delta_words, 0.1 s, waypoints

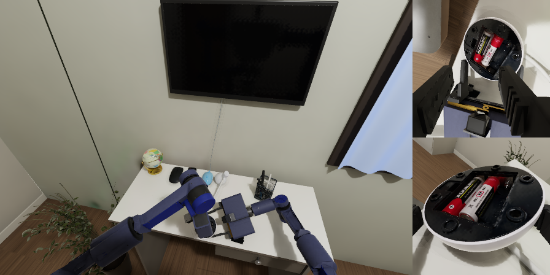R 30 740 423, -93 35 -14, -29 -44 85, 79. L -6 662 386, 12 98 16, -24 -12 96, 32. Base. Camera 783, 0 59 80, 100 -1 0

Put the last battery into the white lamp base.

R tipaway 0 close 13
